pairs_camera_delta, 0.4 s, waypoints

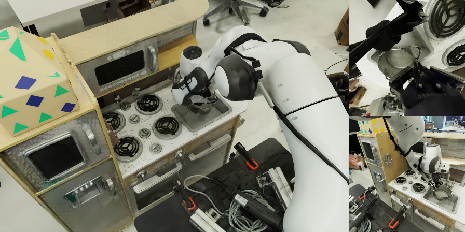R 66 -82 1273, 1 42 91, -100 -7 5, 6. Camera 1006, 0 -63 -78

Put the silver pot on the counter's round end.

position x=+140 y=-77 z=+34 rotation rx=-1.3 ry=+0.7 rz=-0.4 grip=-6
